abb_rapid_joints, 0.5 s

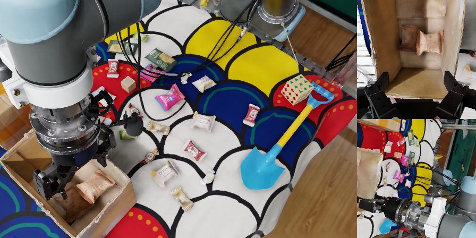R joints -2 -63 61 -97 -89 93, 737 90 181, 16 2 -99, -99 6 -16, 88. Camera 784 327 744, -41 -28 -87, -62 79 4
MoveAbsJ [-2.4,-62.9,61.1,-97.2,-89.1,92.7], vmax, fine, tool0;
g_MoveTo 87.7;

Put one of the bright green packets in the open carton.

MoveAbsJ [-8.1,-80.4,76.7,-96.3,-87.5,61.5], vmax, fine, tool0;
g_MoveTo 55.4;
